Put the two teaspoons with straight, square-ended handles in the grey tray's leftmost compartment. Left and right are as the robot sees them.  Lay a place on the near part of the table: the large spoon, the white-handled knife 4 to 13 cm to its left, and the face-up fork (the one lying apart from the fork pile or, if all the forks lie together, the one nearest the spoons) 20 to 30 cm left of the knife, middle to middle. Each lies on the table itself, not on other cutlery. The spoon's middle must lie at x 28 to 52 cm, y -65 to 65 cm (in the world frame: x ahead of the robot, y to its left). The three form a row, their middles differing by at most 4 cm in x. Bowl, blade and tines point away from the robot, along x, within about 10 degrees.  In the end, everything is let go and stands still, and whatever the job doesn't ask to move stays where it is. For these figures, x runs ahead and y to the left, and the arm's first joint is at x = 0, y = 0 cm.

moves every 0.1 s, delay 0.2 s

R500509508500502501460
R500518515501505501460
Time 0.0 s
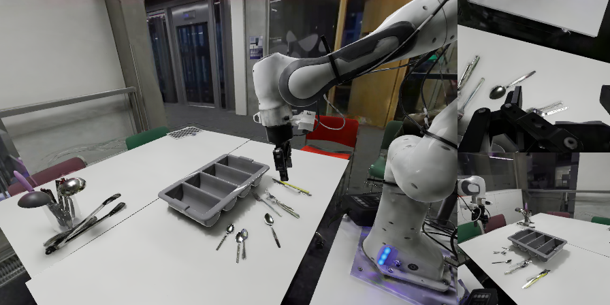C525 R540593398519598489463497407087e638499369

R501528524501508502460
R502534530502510502466
R502537534502511503475
R502537534503511503485
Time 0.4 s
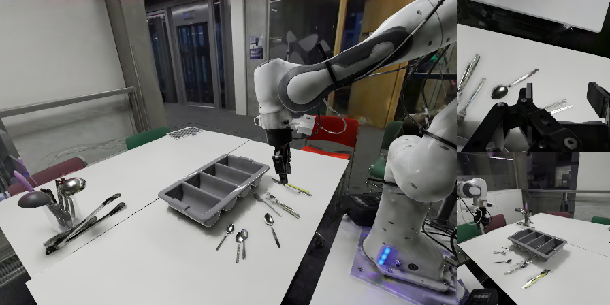C525 R540598401517598489460496409059e637499369

R502536535503511502495
R503535534504511502500
R502535534504511502500
R502535534504510502500
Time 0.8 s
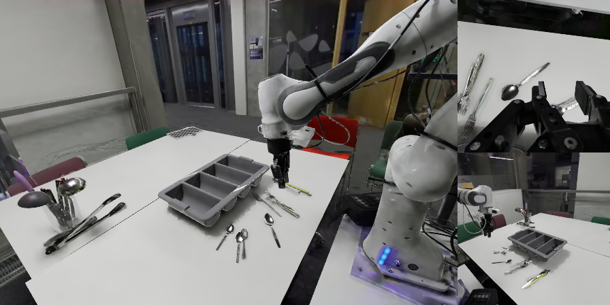C525 R540609410512599488450496413039e633498371

R503536535504510502500
R503536535504511501500
R503536535503511501500
R502536534503511501500
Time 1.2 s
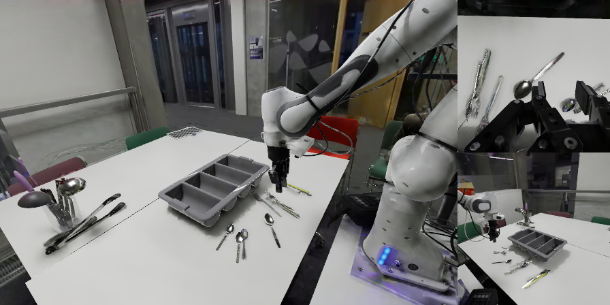C525 R541620419508599490442497419040e627497374

R502537535503510501500
R502537535504510501500
R503537535504511501500
R503537534504511501500
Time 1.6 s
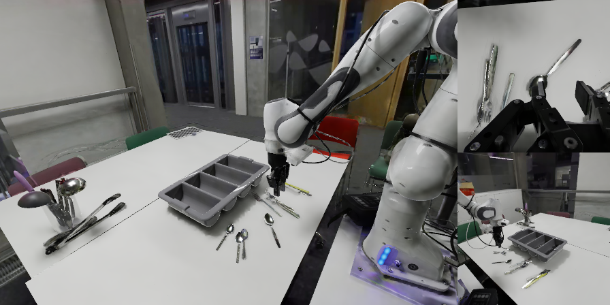C525 R541630428505600491434497425040e619497380

R503537534504511501500
R503538534503510501500
R502538534503510500500
R502537534503510500500
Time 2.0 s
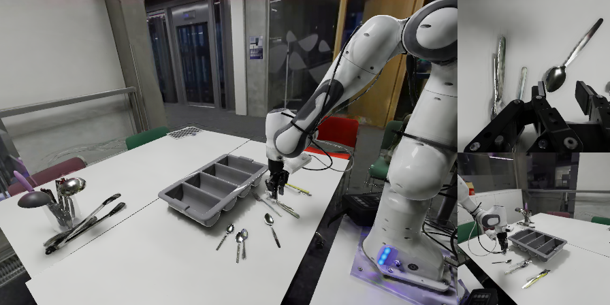C525 R542641437502600494427498432040e610498388

R499527527503508500500
R498523525502507500500
R497520523502506500500
R498518523502506500500
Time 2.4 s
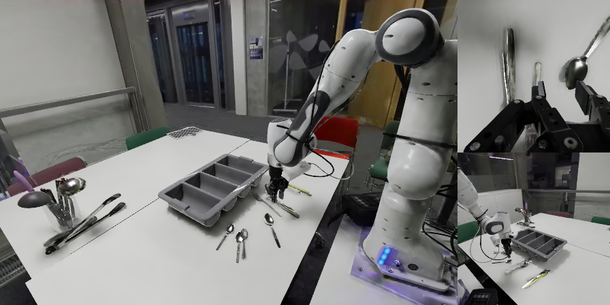C525 R543651444501600496421499439040e602500396

R498516521502505500500
R499514519502504500500
R499512517502504500500
R499510515502503500500
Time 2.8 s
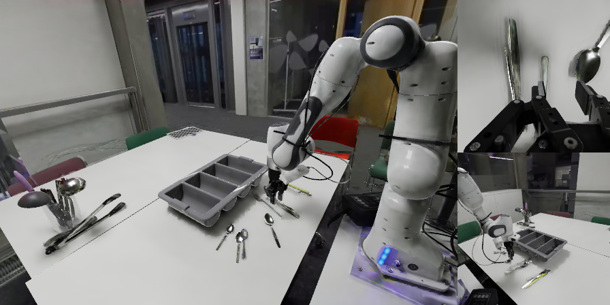C525 R543656449500600498418499443040e598502401

R499509515502503500500
R499509514502503500500
R499509514502503500500
R500507513
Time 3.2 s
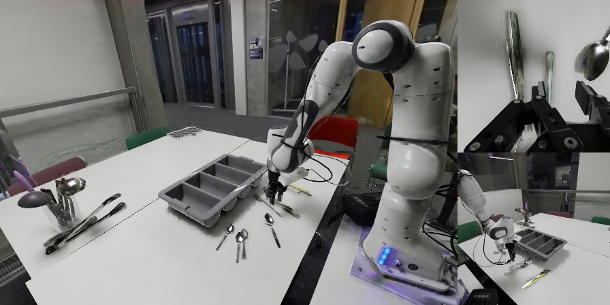C525 R543659451500600499416499445040e595504403

R500505511
R500503509
R499501508
R499500507
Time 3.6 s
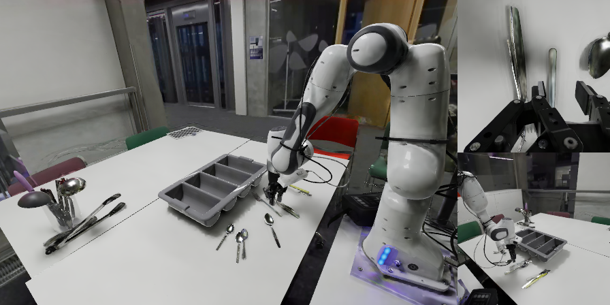C525 R543661453499600499416499446040e594505405

R500500506
R500501504
R500501502
hold
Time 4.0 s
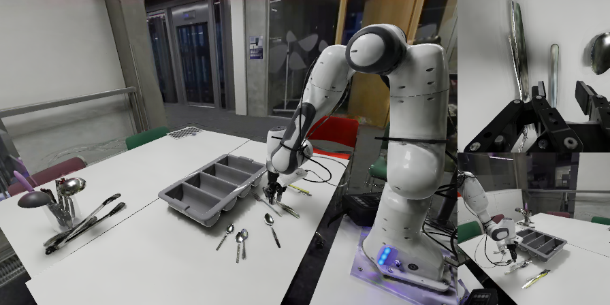C525 R543661455500600500415500447040e594505406

hold
hold
hold
hold
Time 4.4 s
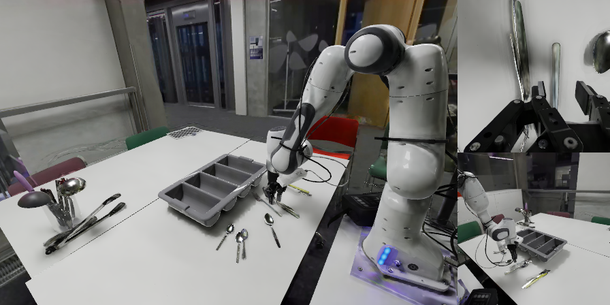C525 R543661455500600500415500447040e593506406

R500502500500500500490
R499505500500500500490
R499505500500500500493
R498508500
R498509501500499500500
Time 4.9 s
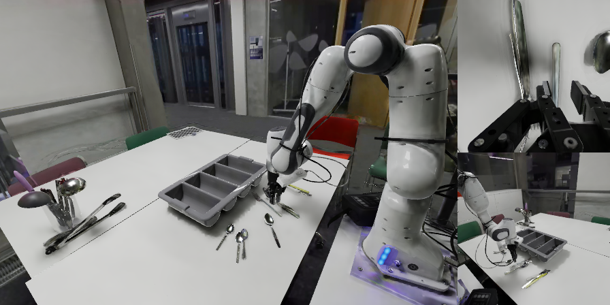C525 R543661455500600500415500447029e593506406

R498507501
R497508501
R497508501
R497507500
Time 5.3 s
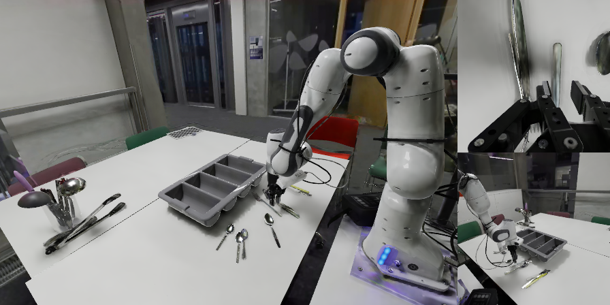C525 R543663455500600501415500447029e591507408

R498507500
R498508499
R498509499
R498510499
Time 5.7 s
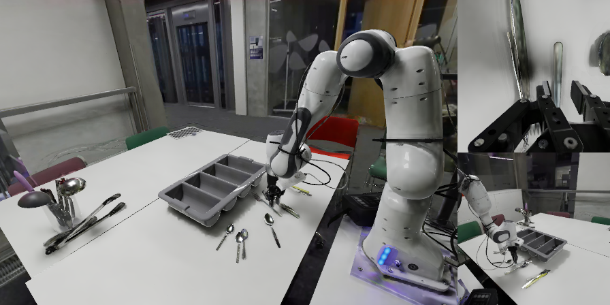C525 R543665456500600501415500447029e590508409

R498510499
R498510499
R498509499
R498508499
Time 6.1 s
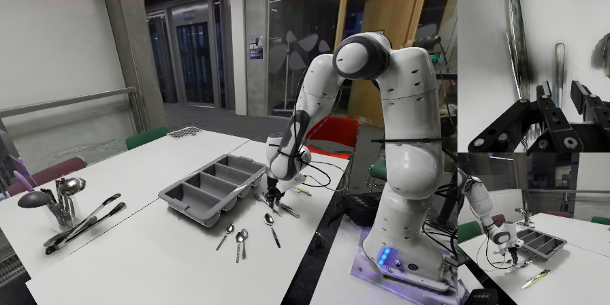C525 R543668456500600501415500447030e588510411

R498506499
R498506499
R498505499
R498505498
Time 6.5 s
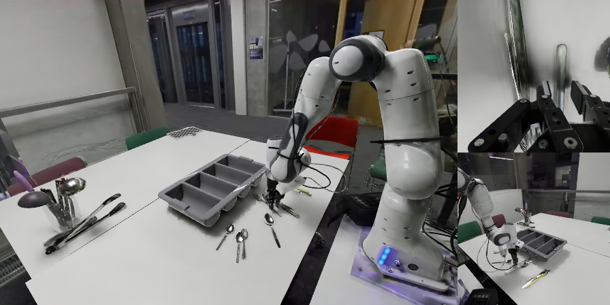C525 R543670456500600501415500447030e587511412

R498505498
R498506498
R498506498
R498506498
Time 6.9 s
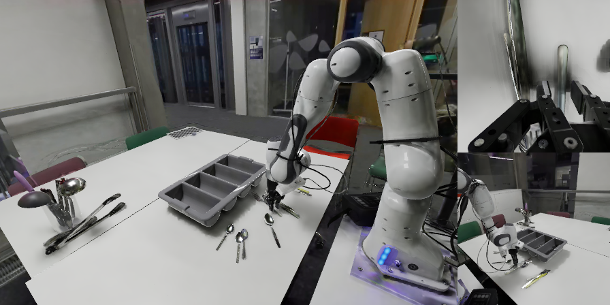C525 R543672456500600501415500447030e586512413

R497506498
R497506498
R497506498
R497506498
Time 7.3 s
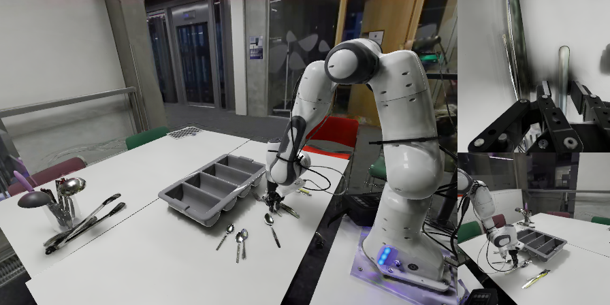C525 R543673456500600501415501447030e585513414

R498507498
R498509498
R498510498
R500500500500500500500
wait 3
R500499500500500500470
R500499500500500500470
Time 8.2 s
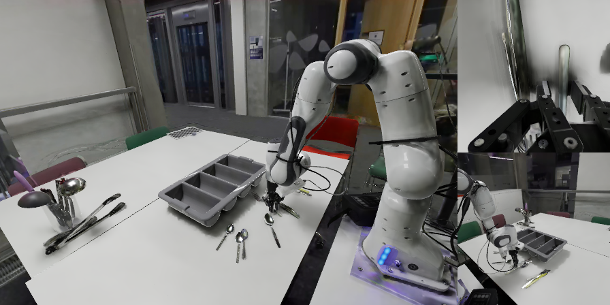C525 R543673456500600501415500447030e585513414

R500499500500500500473
R501499499500500500483
R501499499500500500489
R501499499500500500489
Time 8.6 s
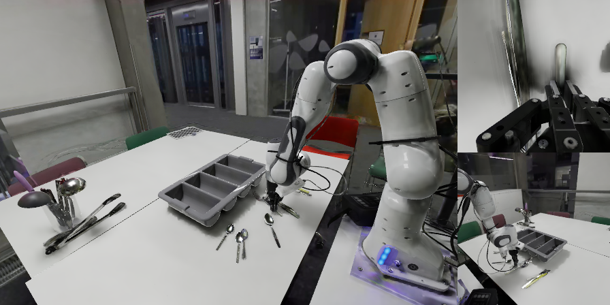C525 R543673456500600501415500447011e585513414

R500499498500500500489
hold
R500499498
hold
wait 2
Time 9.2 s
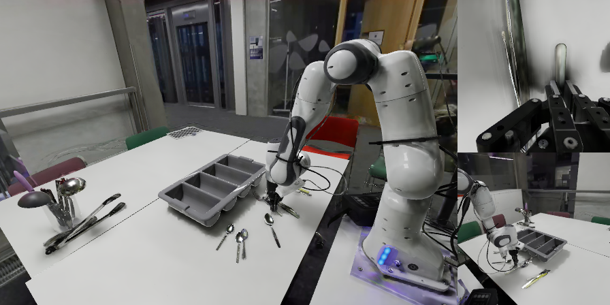C525 R543673456500600501415501447011e585513414

hold
hold
hold
hold
hold
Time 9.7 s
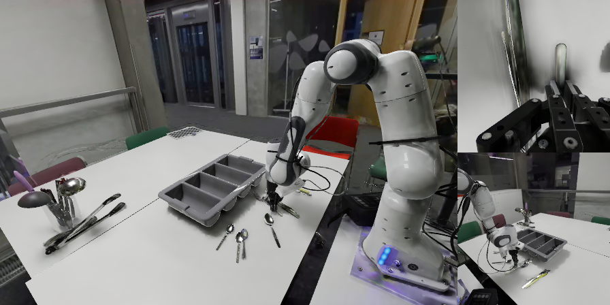C525 R543673456500600501415501447011e585513413

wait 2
R501489499
R501479499
R497467493
R494458487499499499490
R489459476499498499490
R486463468
R484473461500499499490
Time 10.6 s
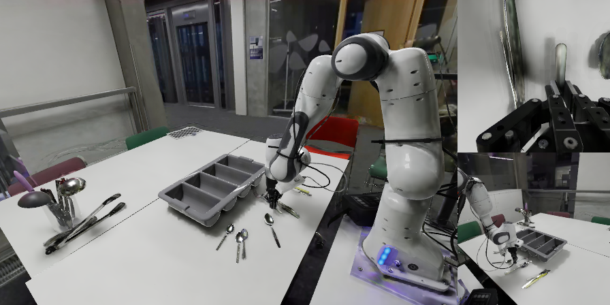C525 R541667454499600502416500446011e588509409

R484481458500498499490
R483488458
R482491459500498498490
R482494461500498498490
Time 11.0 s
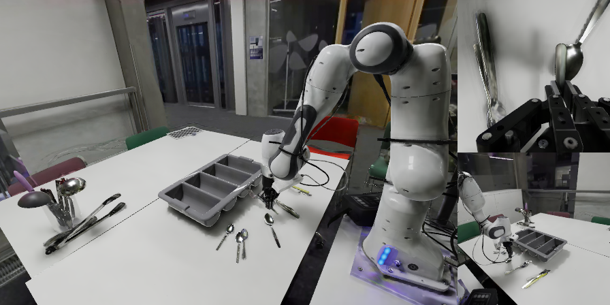C525 R534660443498600501417499444011e592505401

R481494462500498498490
R481495462500498498490
R480495462500497498490
R479495462501497498490
